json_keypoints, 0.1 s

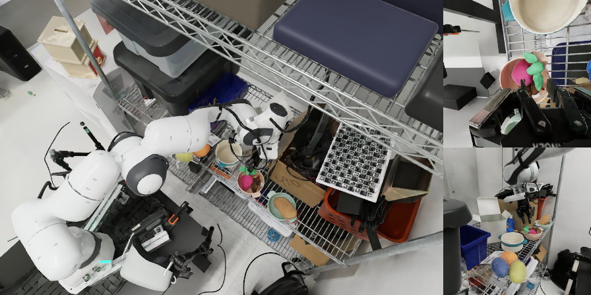R 666 -228 109, -29 0 -96, 96 -1 -29, 40. Camera 238 -465 1251, 32 31 -89, 67 -74 -2
{"arm": {"points": [700.3, -228.1, 223.7, 637.3, -227.8, 117.2, 694.7, -228.4, 100.1]}}

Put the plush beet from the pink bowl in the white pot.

{"arm": {"points": [709.1, -232.7, 197.5, 643.7, -235.3, 92.6, 700.1, -236.4, 74.3]}}
